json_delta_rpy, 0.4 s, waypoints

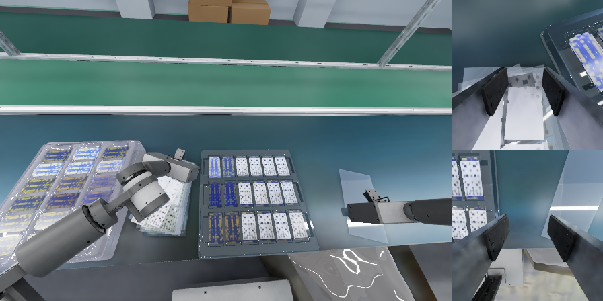R 397 -332 115, 25 -1 -97, -1 -100 0, 48. L 620 186 32, 54 -22 -81, -38 -92 0, 42. Camera 284 90 620, 55 -9 -83, -6 -100 7

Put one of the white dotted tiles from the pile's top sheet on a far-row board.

{"right": {"position": {"x": 0.2, "y": 0.1, "z": 0.1}, "rotation": {"roll": 0.0, "pitch": 0.0, "yaw": -0.1}}, "left": {"position": {"x": -1.5, "y": -2.1, "z": 12.0}, "rotation": {"roll": -0.2, "pitch": -0.4, "yaw": 0.0}, "grip": 0.44}}
